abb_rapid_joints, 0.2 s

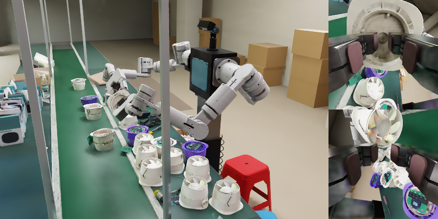R joints 165 -46 -150 -58 143 83 -21, 540 -143 330, 1 96 -28, 52 -24 -82, 37. L joints -136 -89 98 -77 -83 93 18, 582 12 351, -5 -97 -25, -80 -11 59, 42. Camera 901 1618 908, -32 -88 -34, -94 34 0
T_ROB_R: MoveAbsJ [164.9,-46.0,-150.0,-58.2,142.6,83.5,-20.8], vmax, fine, tool0;
T_ROB_R: g_MoveTo 37.2;
T_ROB_L: MoveAbsJ [-136.1,-89.0,97.9,-76.7,-82.8,92.8,18.1], vmax, fine, tool0;
T_ROB_L: g_MoveTo 42.4;

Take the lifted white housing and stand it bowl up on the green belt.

T_ROB_R: MoveAbsJ [165.5,-47.3,-138.2,-65.4,123.9,88.9,-8.1], vmax, fine, tool0;
T_ROB_R: g_MoveTo 42.1;
T_ROB_L: MoveAbsJ [-142.2,-86.3,103.7,-78.3,-77.4,95.9,9.9], vmax, fine, tool0;
T_ROB_L: g_MoveTo 92.1;
